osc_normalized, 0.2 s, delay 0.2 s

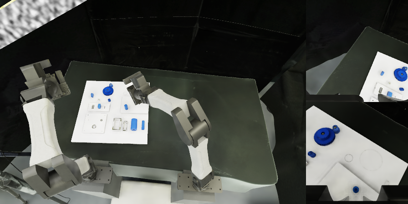R 392 78 52, 52 43 -74, 64 -77 1, 25. L 279 402 235, 64 36 -68, 49 -87 1, 72. Camera -118 -25 899, 51 2 -86, 7 -100 3

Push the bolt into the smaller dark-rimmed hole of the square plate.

[0.002, 0.003, -0.037, 0.000, 0.005, -0.005, 0.31, 0.000, 0.000, 0.000, 0.000, 0.000, 0.000, -1.00]
